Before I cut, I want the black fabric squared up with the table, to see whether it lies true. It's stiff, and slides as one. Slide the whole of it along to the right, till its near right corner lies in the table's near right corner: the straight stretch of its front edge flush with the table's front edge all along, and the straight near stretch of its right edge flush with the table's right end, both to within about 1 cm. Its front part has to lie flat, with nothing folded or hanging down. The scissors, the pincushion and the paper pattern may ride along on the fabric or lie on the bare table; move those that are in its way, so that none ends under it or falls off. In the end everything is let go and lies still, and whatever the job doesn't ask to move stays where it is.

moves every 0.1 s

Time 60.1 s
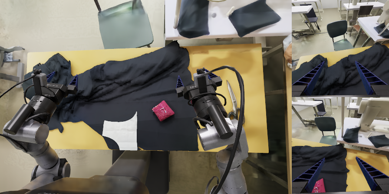C584 R531682289479556580596498527104e559657172 L398681290513555582599499486104e386680184

R513512491495506501500
R527525482490511503500
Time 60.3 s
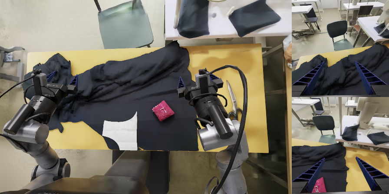C584 R534685287482559578598501521103e559657171 L398681290513555582599499486104e386680184

R539536474485516504500
R547541470483519505500
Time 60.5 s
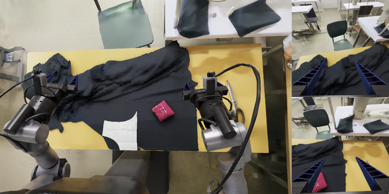C584 R542693281489568573599506509103e559656169 L398681290513555582599499486104e386680184

R549541468482519505500
R550541467482519505500
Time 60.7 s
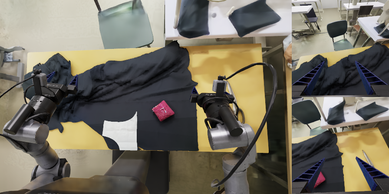C584 R552701274496576565599510494103e559656168 L398681290513555582599499486104e386680184

R551539467482520504500
R551539466482520504500
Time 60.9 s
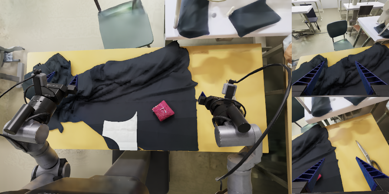C584 R559708269500582557598512483103e559655167 L398681290513555582599499486104e386680184

R551538466482519505500
R551537466482520505500
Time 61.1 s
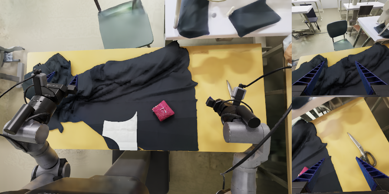C584 R572717260505590542593512464103e561654169 L398681290513555582599499486104e386680184

R552536466482520504500
R551535466482519505500
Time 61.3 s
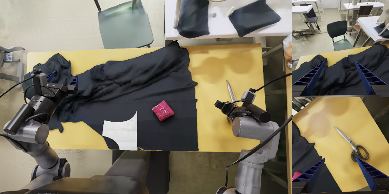C584 R583725253507595529586509450103e562653173 L398681290513555582599499486104e386680184

R549533466483519505500
R546531468484519504500
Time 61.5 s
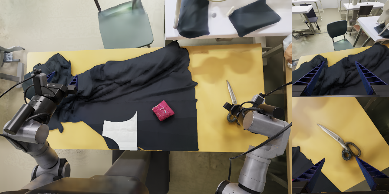C584 R590730248507598520581506441103e563652178 L398681290513555582599499486104e386680184

R536525474487514503500
R528518480490511503500
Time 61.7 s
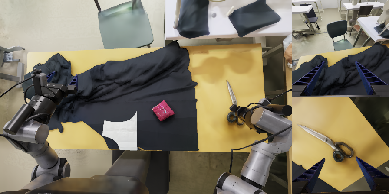C584 R598735242506599510574502433103e563650185 L398681290513555582599499486104e386680184

R515509490495506502500
R505503497498502500500
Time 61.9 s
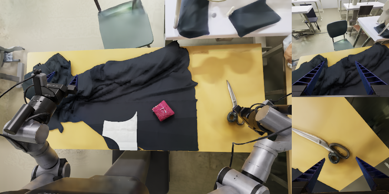C584 R601738239505600505570500429103e563649190 L398681290513555582599499486104e386680184

hold
hold
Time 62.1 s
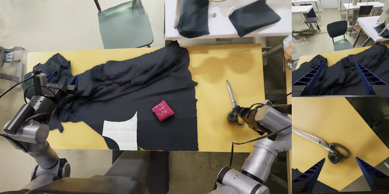C584 R602738239505600504570500429103e563649190 L398681290513555582599499486104e386680184

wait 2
R499502500500501500500
R497504500500502500500
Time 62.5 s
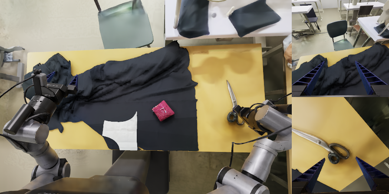C584 R602738239505600505570500429103e563649190 L398681290513555582599499486104e386680184

R495506500
R495506500500502500500
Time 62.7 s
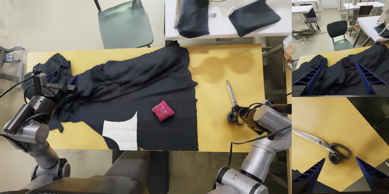C584 R601739240505600505569500427103e562650190 L398681290513555582599499486104e386680184

R496506499
R498506499
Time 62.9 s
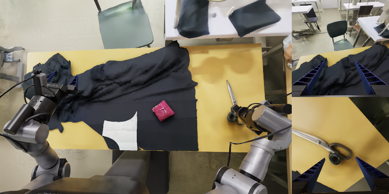C584 R600740240505600505568500427103e562650190 L398681290513555582599499486104e386680184

R499507499
R500508499
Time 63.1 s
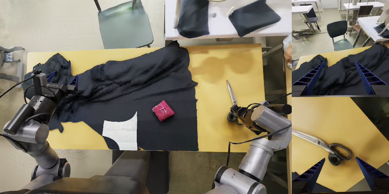C584 R600742240505600505568500427103e562651190 L398681290513555582599499486104e386680184

R499508500
R499507500
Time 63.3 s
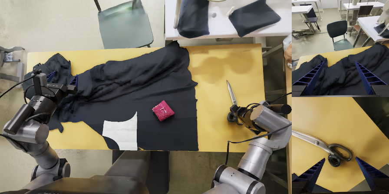C584 R600743240505600505568500427103e561651191 L398681290513555582599499486104e386680184

R499506499
R500505499
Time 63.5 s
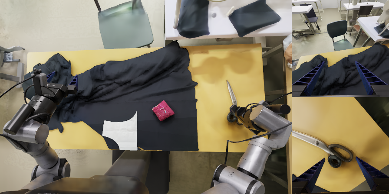C584 R600744240505600505568500427103e561651191 L398681290513555582599499486104e386680184

R500505499
R499504500
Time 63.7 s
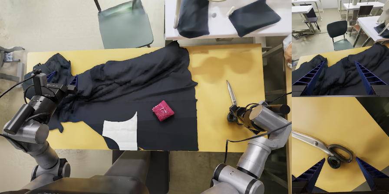C584 R600745240505600505568500426103e561651192 L398681290513555582599499486104e386680184

R499502500
hold
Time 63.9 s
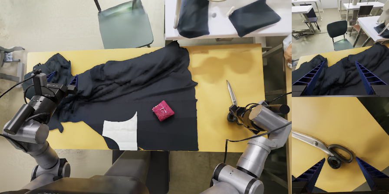C584 R600745240505600505568500426103e561652192 L398681290513555582599499486104e386680184

hold
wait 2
R500501499500500500460
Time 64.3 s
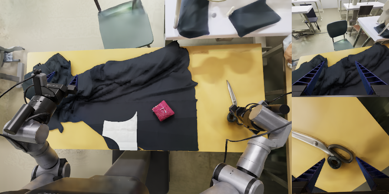C584 R600745240505600505568500427097e561652192 L398681290513555582599499486104e386680184

R500500499500500500460
R500500500500500500460
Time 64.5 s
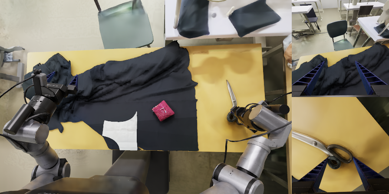C584 R600745240506600504568499427084e560652192 L398681290513555582599499486104e386680184

R499500500500501501460
R499500500500501501460
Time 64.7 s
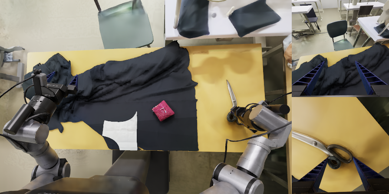C584 R600745240505600504568500426084e560652192 L398681290513555582599499486104e386680184

R500500500500500500460
R500493500
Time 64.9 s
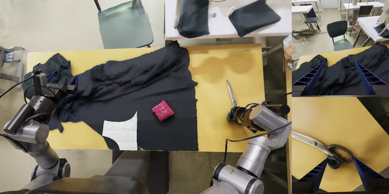C584 R600745239505600504568500426084e561651192 L398681290513555582599499486104e386680184

R500486500
R502480502
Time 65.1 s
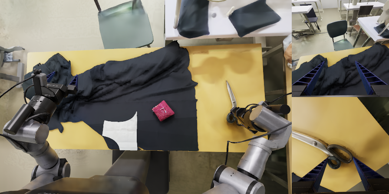C584 R599742239505600503568499426084e561651190 L398681290513555582599499486104e386680184

R503478504
R502486503
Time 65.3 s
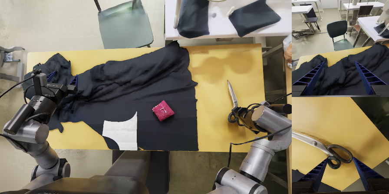C584 R599739239505600504568500426084e562650189 L398681290513555582599499486104e386680184

R502494503
R501498502
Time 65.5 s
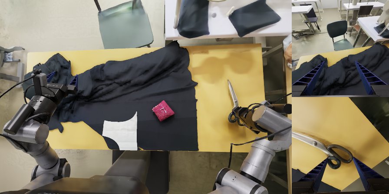C584 R599738239505600504568500427084e563650189 L398681290513555582599499486104e386680184

R502498502
R502498502
R501498502
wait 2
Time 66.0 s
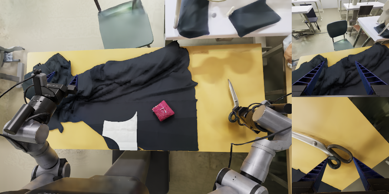C584 R599738240505600504568500426084e563650189 L398681290513555582599499486104e386680184

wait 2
R487500497500501500490
R473500495500502500490
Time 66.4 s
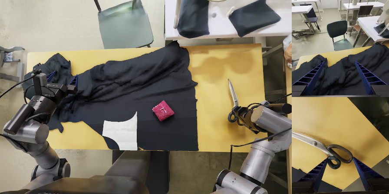C584 R596737239506600504566499425084e562651186 L398681290513555582599499486104e386680184

R454501491500502501490
R445500489500502500490
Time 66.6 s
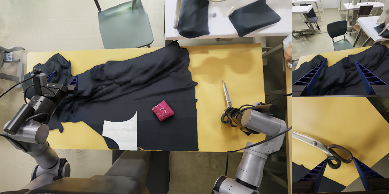C584 R587737237505600504564499423084e561654180 L398681290513555582599499486104e386680184

R439497488500502500490
R437495488501502500490
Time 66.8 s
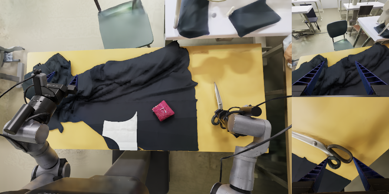C584 R578737235506600503562499422084e559656175 L398681290513555582599499486104e386680184

R436494488501502501490
R435493488500503501490
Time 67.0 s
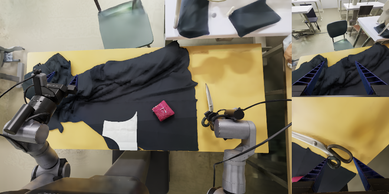C584 R562735232506600503559499419084e555660169 L398681290513555582599499486104e386680184

R438496489500503500490e491507488
R439499490501502501490e494505491
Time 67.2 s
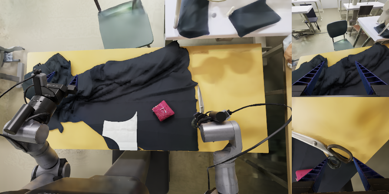C584 R550734231506600504557500418084e553661167 L398681290513555582599499486104e386680184

R449504489500501500490
R455507490500501501490
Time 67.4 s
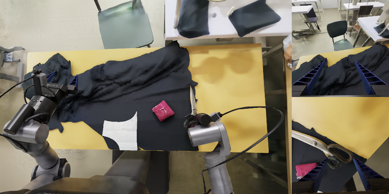C584 R540735228506600504555499417084e551663166 L398681290513555582599499486104e386680184

R469515494
R482522497500501501490e498502501
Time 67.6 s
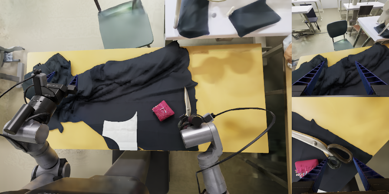C584 R535739228505600504555501416084e549665165 L398681290513555582599499486104e386680184

R493521497e503498502
R498516498
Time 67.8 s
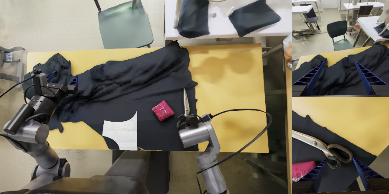C584 R534743227506600504554500416084e550664166 L398681290513555582599499486104e386680184

R499508499
R499503499
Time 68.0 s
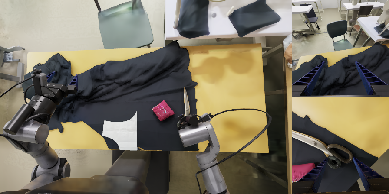C584 R534744228506600504554500416084e550664166 L398681290513555582599499486104e386680184

R498501498
R498501498
R498501498
R498501498
R498501499
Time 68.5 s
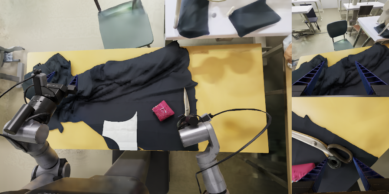C584 R534744228506600504554500416084e550664166 L398681290513555582599499486104e386680184

R499501499
hold
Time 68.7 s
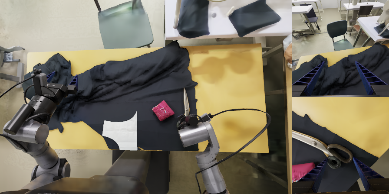C584 R534744228506600504554500416084e550664166 L398681290513555582599499486104e386680184

R500500499500500500520
R500500500500500500520
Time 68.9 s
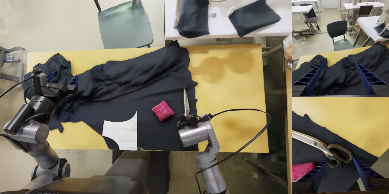C584 R534744227506600504554500416092e550664166 L398681290513555582599499486104e386680184

R500500500500500500517
hold
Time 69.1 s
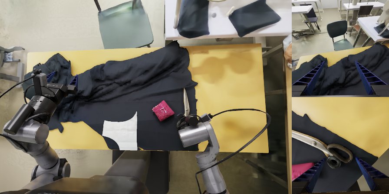C584 R534744227506600504554500416102e550664166 L398681290513555582599499486104e386680184

hold
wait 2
R500486500
